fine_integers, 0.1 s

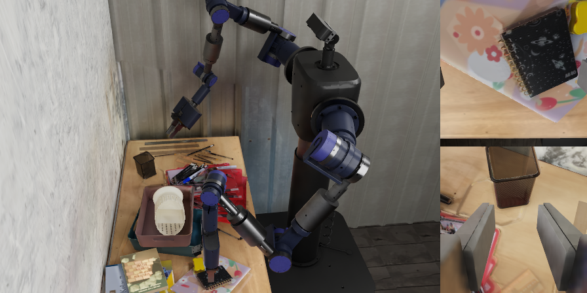R 533 -297 186, 65 21 -73, 35 -94 4, 28. L 418 464 142, 2 -2 -100, 0 -100 2, 90. Camera 492 1497 1333, -9 -82 -56, -99 10 0
53285,-29686,18599,-27870,-5271,-11043,2782,41777,46417,14212,31205,6,238,8964

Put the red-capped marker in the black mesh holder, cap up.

53695,-32104,17137,-29232,-5025,-10951,2629,41585,46503,14019,31208,9,218,8962
